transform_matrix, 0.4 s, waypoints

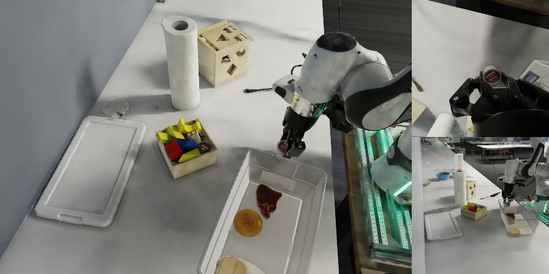R 342 48 42, 8 2 -100, -18 98 1, 53. Camera 458 595 725, 12 -61 -78, -98 -20 1
matrix: -0.981 -0.180 0.079 0.342 -0.179 0.984 0.023 0.048 -0.081 0.009 -0.997 0.042; gripper: 0.053

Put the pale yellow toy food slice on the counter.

matrix: -0.980 -0.180 0.089 0.348 -0.179 0.984 0.016 0.045 -0.091 0.000 -0.996 0.039; gripper: 0.064
